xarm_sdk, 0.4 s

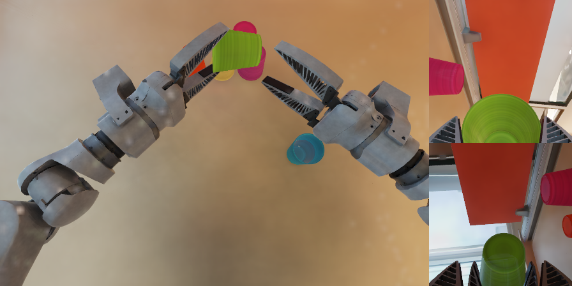R 514 -69 260, 70 71 -8, -11 0 -99, 80. L 555 31 251, 70 -71 -8, 11 -1 99, 83. Camera 298 61 626, 23 -5 -97, -4 -100 4
right.set_servo_cartesian([514.0, -69.3, 259.5, -94.4, 4.2, -45.0])
right.set_gripper_position(564)
left.set_servo_cartesian([555.0, 30.6, 251.1, 94.6, 4.2, 45.0])
left.set_gripper_position(585)

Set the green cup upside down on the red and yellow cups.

right.set_servo_cartesian([515.5, -68.2, 259.1, -94.5, 4.4, -45.2])
left.set_servo_cartesian([555.2, 30.0, 253.9, 94.2, 4.5, 44.9])
left.set_gripper_position(543)
